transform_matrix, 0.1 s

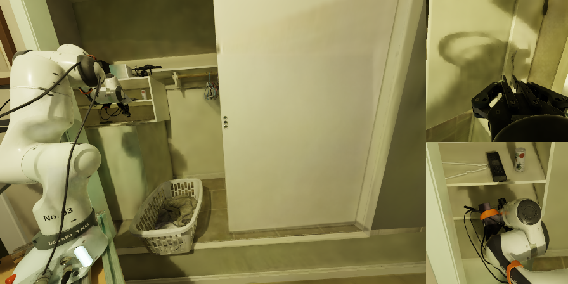R 699 -388 889, 63 -35 -69, 60 -34 72, 20. Camera -592 -87 861, 70 -68 -23, -71 -70 -8
matrix: 0.489 0.601 0.632 0.699 0.872 -0.339 -0.353 -0.388 0.002 0.724 -0.690 0.889; gripper: 0.020

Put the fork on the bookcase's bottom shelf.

matrix: 0.488 0.604 0.631 0.701 0.873 -0.339 -0.351 -0.389 0.002 0.722 -0.692 0.888; gripper: 0.019
